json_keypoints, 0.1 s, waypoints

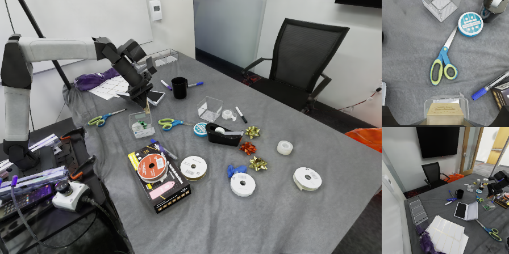R 469 -58 160, 42 -16 -89, -38 -93 -1, 50. Camera 273 -728 608, 40 62 -67, 81 -58 -5
{"arm": {"points": [419.2, -39.3, 267.0, 482.3, -26.3, 160.0, 456.2, -90.7, 159.3]}}

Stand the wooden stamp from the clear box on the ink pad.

{"arm": {"points": [434.8, -12.2, 279.5, 501.7, 5.9, 176.1, 482.9, -57.7, 174.0]}}
